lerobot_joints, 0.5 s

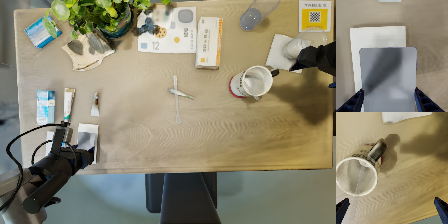R joints -85 -78 75 -90 -101 83 -33, 388 -313 245, 0 0 -100, -40 -91 0, 103. L joints -41 95 -89 -132 31 40 18, 188 337 56, 20 -4 -98, -13 -99 1, 60. Camera 333 25 699, -5 2 -100, -3 -100 -2
{"right_j1.pos": -84.7, "right_j2.pos": -77.5, "right_j3.pos": 75.2, "right_j4.pos": -90.2, "right_j5.pos": -101.0, "right_j6.pos": 82.6, "right_j7.pos": -33.2, "right_grip.pos": 99, "left_j1.pos": -40.6, "left_j2.pos": 95.1, "left_j3.pos": -89.1, "left_j4.pos": -132.3, "left_j5.pos": 31.0, "left_j6.pos": 40.4, "left_j7.pos": 17.5, "left_grip.pos": 58}

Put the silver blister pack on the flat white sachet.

{"right_j1.pos": -84.7, "right_j2.pos": -77.5, "right_j3.pos": 75.2, "right_j4.pos": -90.2, "right_j5.pos": -101.0, "right_j6.pos": 82.6, "right_j7.pos": -33.2, "right_grip.pos": 100, "left_j1.pos": -38.8, "left_j2.pos": 93.2, "left_j3.pos": -89.9, "left_j4.pos": -128.0, "left_j5.pos": 29.0, "left_j6.pos": 37.9, "left_j7.pos": 17.3, "left_grip.pos": 52}
